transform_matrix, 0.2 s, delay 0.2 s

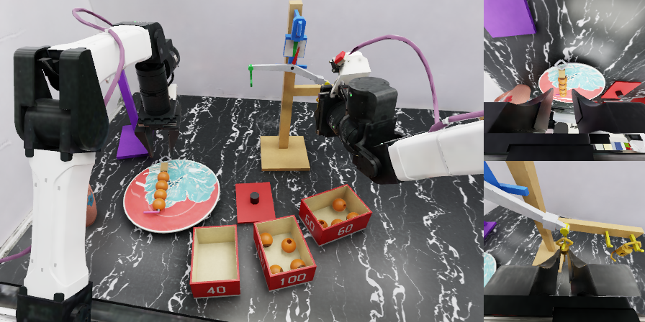R 482 -62 168, 94 30 -13, 31 -95 2, 16. L 401 293 88, 0 5 -100, 23 -97 -5, 41. Camera -106 12 552, 72 13 -68, 16 -99 -2
right matrix: 0.123 0.309 0.943 0.482 0.056 -0.951 0.304 -0.062 0.991 0.016 -0.134 0.168; gripper: 0.016
left matrix: 0.973 0.231 0.000 0.401 0.231 -0.972 0.050 0.293 0.011 -0.049 -0.999 0.088; gripper: 0.041

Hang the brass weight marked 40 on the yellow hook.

right matrix: 0.104 0.181 0.978 0.484 0.028 -0.983 0.179 -0.064 0.994 0.009 -0.108 0.160; gripper: 0.000
left matrix: 0.973 0.231 -0.001 0.401 0.231 -0.972 0.050 0.293 0.011 -0.049 -0.999 0.088; gripper: 0.042
